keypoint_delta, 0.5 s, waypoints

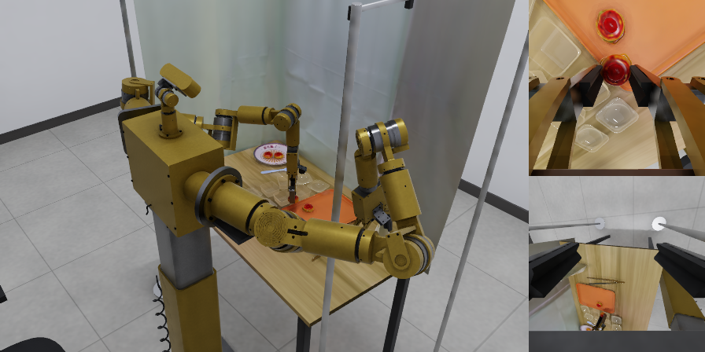R 305 948 1065, 22 96 18, -78 28 -56, 91. L 113 1213 1630, 3 100 0, -12 0 -99, 35. Camera 1284, 0 56 83, 100 0 0

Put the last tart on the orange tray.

R500500500501500500501500500 L511542465507501507502500499
